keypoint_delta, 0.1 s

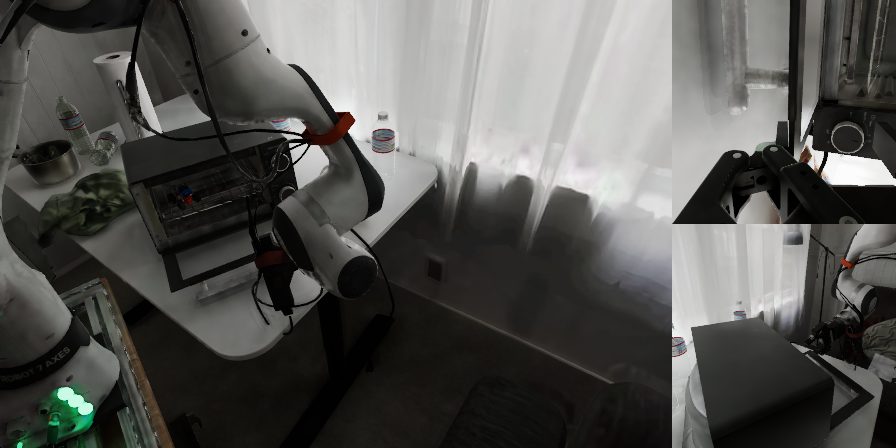R -152 577 682, -45 40 79, -20 -92 35, 64. Camera 653, -5 63 77, 100 7 0

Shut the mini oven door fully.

R488428525507504499508497505
